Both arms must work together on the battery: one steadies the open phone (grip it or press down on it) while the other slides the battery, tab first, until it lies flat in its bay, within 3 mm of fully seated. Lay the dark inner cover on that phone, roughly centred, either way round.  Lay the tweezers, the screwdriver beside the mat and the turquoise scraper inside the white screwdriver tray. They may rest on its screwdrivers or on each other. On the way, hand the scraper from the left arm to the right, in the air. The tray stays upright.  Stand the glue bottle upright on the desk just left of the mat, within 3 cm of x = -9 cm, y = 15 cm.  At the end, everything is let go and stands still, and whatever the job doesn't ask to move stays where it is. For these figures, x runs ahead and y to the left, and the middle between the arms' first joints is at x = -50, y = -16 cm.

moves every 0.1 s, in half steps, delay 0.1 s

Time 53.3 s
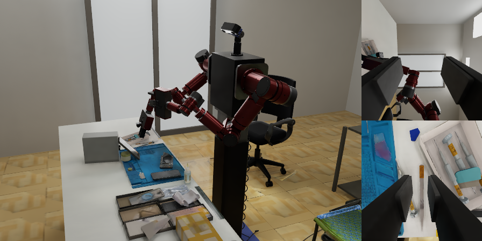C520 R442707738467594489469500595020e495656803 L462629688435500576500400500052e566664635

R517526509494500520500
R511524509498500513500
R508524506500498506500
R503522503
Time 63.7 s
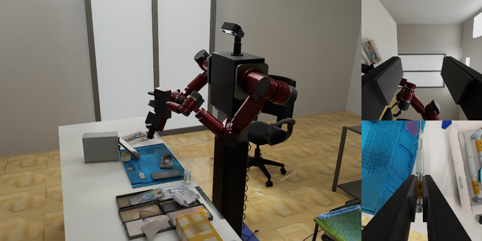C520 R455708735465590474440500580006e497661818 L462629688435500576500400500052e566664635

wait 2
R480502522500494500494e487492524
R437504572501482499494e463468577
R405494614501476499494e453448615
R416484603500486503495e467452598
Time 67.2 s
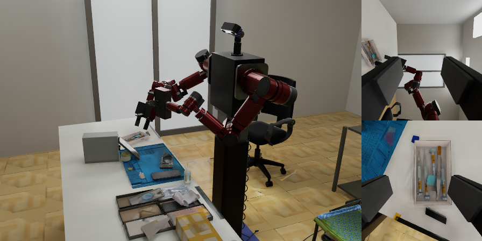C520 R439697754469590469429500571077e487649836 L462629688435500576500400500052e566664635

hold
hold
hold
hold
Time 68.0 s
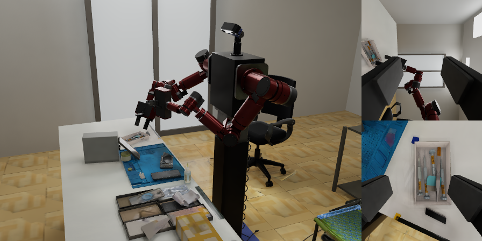C520 R439697754469590469429500571077e487648836 L462629688435500576500400500052e566664635

hold
hold
hold
hold
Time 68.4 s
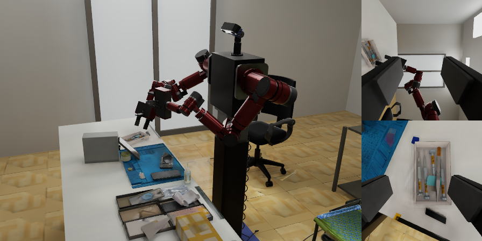C520 R439697754469590469429500571077e487648836 L462629688435500576500400500052e566664635

done
